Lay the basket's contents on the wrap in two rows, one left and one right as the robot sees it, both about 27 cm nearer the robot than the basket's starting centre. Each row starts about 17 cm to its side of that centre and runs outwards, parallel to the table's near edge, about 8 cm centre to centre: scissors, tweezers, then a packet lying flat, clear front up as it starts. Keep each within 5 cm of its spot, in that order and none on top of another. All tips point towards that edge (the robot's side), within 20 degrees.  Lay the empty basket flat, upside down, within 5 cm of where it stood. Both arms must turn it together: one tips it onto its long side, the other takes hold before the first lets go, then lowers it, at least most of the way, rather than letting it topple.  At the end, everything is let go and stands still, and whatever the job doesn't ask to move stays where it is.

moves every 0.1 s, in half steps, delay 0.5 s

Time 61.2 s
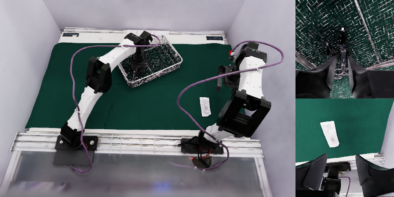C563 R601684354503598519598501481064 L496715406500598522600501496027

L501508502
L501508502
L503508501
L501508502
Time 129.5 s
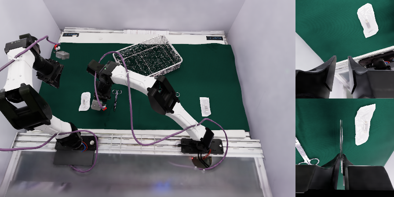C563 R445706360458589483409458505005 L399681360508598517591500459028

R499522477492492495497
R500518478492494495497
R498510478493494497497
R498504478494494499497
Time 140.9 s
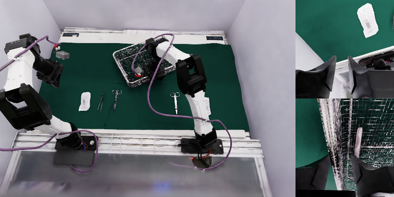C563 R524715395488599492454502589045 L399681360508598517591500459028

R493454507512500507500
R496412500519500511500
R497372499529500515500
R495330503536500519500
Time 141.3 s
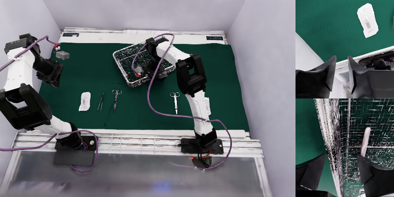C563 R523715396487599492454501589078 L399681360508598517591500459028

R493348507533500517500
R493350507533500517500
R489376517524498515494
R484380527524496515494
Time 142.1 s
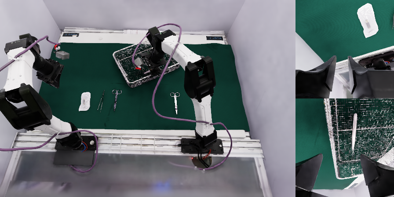C563 R521695398478597508454483587085 L399681360508598517591500459028

R488530522487490499473
R491534515486490500484
R497546499482492498489
R501556490480494494500
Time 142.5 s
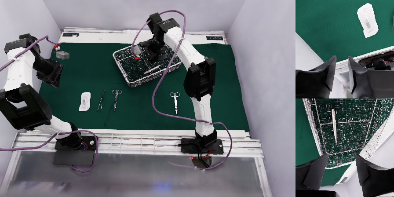C563 R517680408469593519454468583061 L399681360508598517591500459028

R504538483485498495500
R503536479485498495500
R503528479487500494500
R502532482487500494500
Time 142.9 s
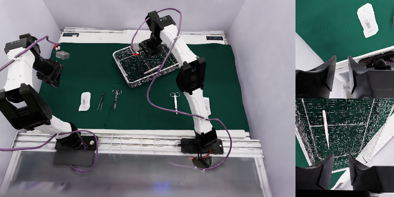C563 R514687415468594513451472582032 L399681360508598517591500459028

R504532483487500494500
R504526483490500495500
R501508487493500497500
R500498488496500498500
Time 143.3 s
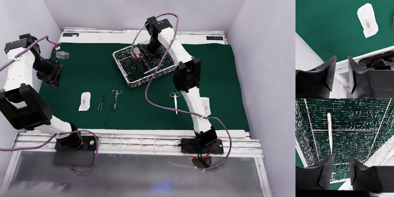C563 R515696414471596504448481583032 L399681360508598517591500459028

R500502488494500499500
R500506488493500497500
R501504490
R501498490496500498500
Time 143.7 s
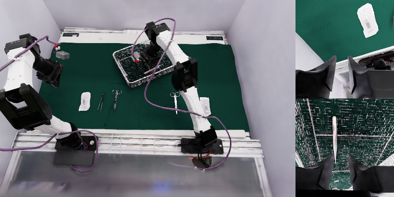C563 R516705412474597497448488584032 L399681360508598517591500459028

R501498487494502499500
R501494487
R501492490
R499486491
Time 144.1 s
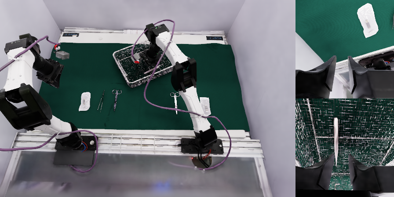C563 R516708412475597495448491585032 L399681360508598517591500459028

R500480493
R500480493
R500480493
R500480493
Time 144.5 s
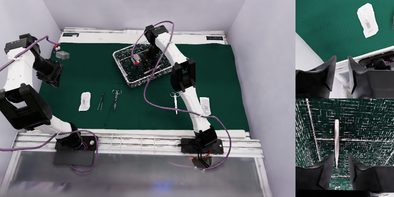C563 R516710412476597493447493585032 L399681360508598517591500459028

R500482496
R498484497
R499484498
R499484498
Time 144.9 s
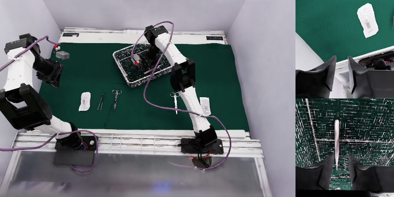C563 R516711411476597492447494585032 L399681360508598517591500459028

R499484498
R497486499
R499488498
hold
R502504499
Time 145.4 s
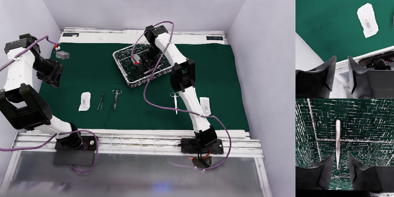C563 R516710411476597492448494585032 L399681360508598517591500459028

R502508499
R502508499
R500506500
R500508500
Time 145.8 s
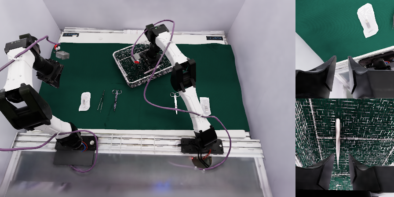C563 R516708411476597493448493585032 L399681360508598517591500459028

R500508500
R500506500
R500506500
R498504501
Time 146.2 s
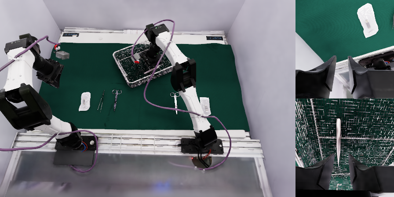C563 R516707411476597493448493585032 L399681360508598517591500459028

R498504501
R499502503
R499502503
R502508499500504500500
R501514494501508502500
R502520492501510502500
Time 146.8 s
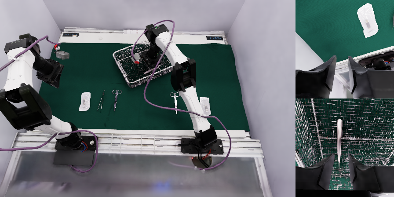C563 R516708410476597492448494585032 L399681360508598517591500459028

R497506502507510503500
R489484519514508507500
R490486521512506507500
R494496513507504503500
R495498510
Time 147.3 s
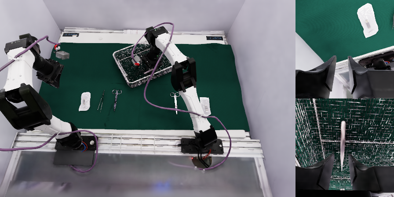C563 R518713408478597488449499586032 L399681360508598517591500459028

R495502508
R497508507500500500500
R499514506
R498512504
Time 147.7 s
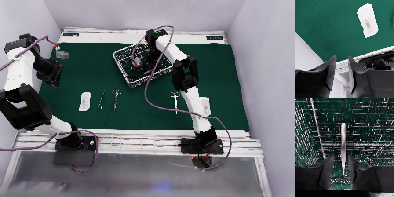C563 R518714408477597490452497588032 L399681360508598517591500459028

R498514501
R498514501
R499514503
R499514503
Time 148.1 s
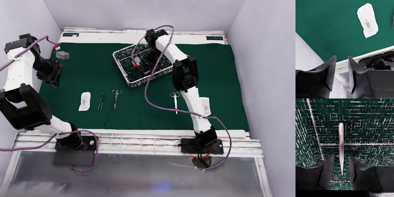C563 R517714409476597492453496588032 L399681360508598517591500459028

R499514503
R500512500
R500510500
R500510500
R500510500
R500510500
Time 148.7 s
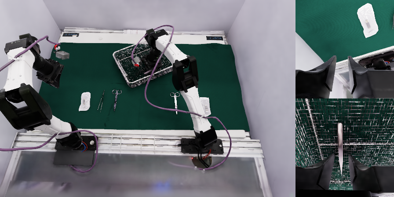C563 R517715409476597492453496588032 L399681360508598517591500459028

R500510500
R500510500
R502510499
R500510500
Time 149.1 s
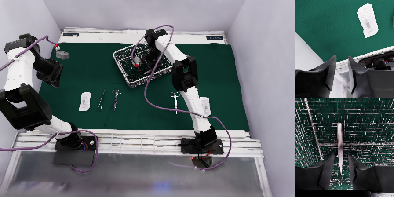C563 R517715409476597492453496588032 L399681360508598517591500459028

R500510500
R500508500
R500508500500500500468
R500508500500500500468
R498508501500500500480
R499508503500500500494
R499508503500500500494
R499508503500500500494
